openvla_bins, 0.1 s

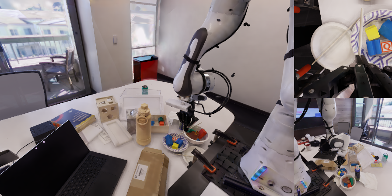R 212 168 773, 3 96 27, -57 -20 79, 4. Camera 667, 1 -88 -48

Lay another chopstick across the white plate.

120 135 123 129 140 134 1
